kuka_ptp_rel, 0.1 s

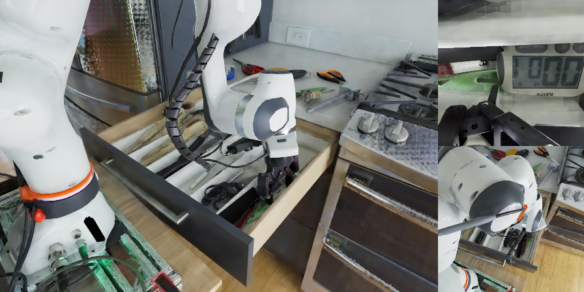R joints -23 29 -5 -136 -32 168 94, 436 -231 -146, -1 -18 -98, 100 -1 -1, 88. Camera -63 -514 412, 56 59 -57, 72 -70 -2

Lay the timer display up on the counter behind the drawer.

PTP_REL {A1 0.07, A2 -0.04, A3 -0.09, A4 -0.11, A5 0.03, A6 0.20, A7 0.09}
